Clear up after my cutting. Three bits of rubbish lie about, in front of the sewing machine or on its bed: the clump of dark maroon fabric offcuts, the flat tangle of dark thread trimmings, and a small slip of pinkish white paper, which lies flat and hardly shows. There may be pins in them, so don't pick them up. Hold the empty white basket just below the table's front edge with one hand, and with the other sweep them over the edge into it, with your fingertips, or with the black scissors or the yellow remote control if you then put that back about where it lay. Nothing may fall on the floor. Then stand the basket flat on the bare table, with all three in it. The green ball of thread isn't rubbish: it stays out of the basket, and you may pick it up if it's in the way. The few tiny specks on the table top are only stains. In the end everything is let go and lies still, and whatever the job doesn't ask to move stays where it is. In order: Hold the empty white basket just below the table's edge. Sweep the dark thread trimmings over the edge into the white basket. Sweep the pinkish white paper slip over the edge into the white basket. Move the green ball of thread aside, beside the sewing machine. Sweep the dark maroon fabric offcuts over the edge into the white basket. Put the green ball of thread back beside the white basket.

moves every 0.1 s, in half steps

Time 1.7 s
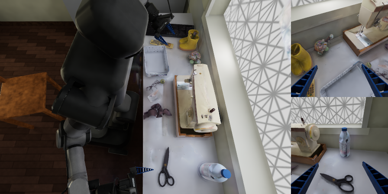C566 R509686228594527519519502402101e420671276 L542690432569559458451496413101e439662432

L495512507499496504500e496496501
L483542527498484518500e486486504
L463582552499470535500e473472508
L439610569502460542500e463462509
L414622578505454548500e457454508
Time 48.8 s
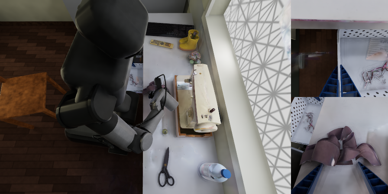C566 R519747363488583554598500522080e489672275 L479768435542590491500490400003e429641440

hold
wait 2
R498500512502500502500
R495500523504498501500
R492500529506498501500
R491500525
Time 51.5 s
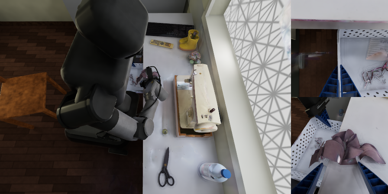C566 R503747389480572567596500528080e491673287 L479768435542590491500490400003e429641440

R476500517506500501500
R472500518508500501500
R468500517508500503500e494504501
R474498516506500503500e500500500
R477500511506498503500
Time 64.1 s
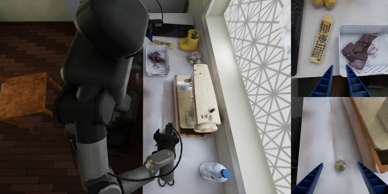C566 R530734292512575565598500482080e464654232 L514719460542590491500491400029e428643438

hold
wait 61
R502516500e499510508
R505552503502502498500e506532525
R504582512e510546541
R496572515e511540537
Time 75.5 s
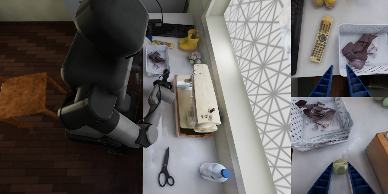C566 R531742382511574567598503479031e495669279 L514719460542590491500490400029e428643438

R503512540495494491490e534478540
R504504514497496494490e514490516
hold
hold
hold
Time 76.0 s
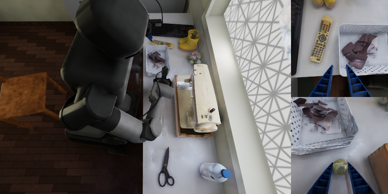C566 R531743385512574566598500482031e499667284 L514719460542590491500490400029e428643438

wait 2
R500504500
R500508500
R498508502
R498510502
R498510500
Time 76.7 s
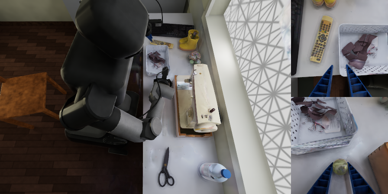C566 R532745385513575565598499482031e499667284 L514719460542590491500490400029e428643438

R498510500
R496510501
R496508501
R496504501
R496502503
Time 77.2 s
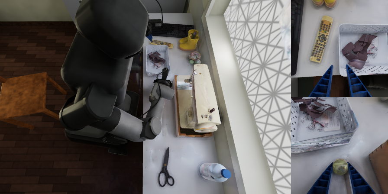C566 R532746385513575565598499482031e499667285 L514719460542590491500490400029e428643438

R496500503
Re506494499
R498500500500500500530
R500500500500500500530e496504499
R500500500500500500521e494506499
hold
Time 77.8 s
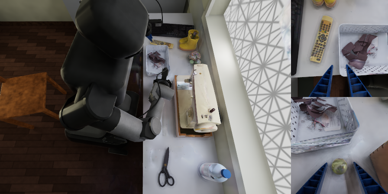C566 R532747385512575565598500482059e499667285 L514719460542590491500490400029e428643438

hold
hold
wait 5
R499496496e499500494
R496480486502500502500e501498478
R494462473e500496458
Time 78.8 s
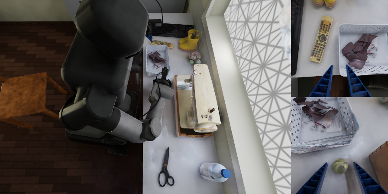C566 R531744384512574566598500482059e499667282 L514719460542590491500490400029e428643438

R495448460501502504500e500492443
R494434456e499488437
R495430450e497486436
R493434450499500496500e494486438
R494446458e493486450
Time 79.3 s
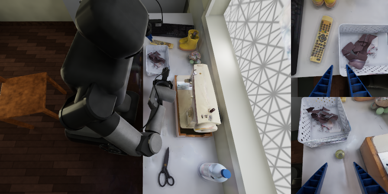C566 R529728373512574566598500482059e498664268 L514719460542590491500490400029e428643438

R494466475e496490468
R498486486e498496486
R499498494
hold
hold
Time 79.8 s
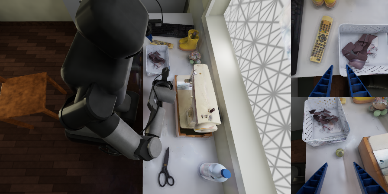C566 R529725371512574566598500482059e498663265 L514719460542590491500490400029e428643438

hold
hold
hold
hold
hold
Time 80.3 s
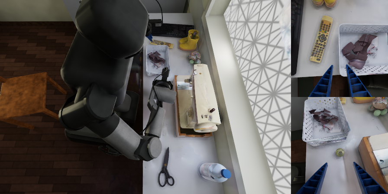C566 R529725371512574566598500482059e498663265 L514719460542590491500490400029e428643438

hold
hold
hold
hold
hold
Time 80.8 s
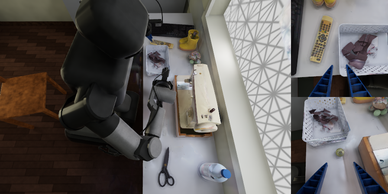C566 R529725371512574566598500482059e498663265 L514719460542590491500490400029e428643438

done
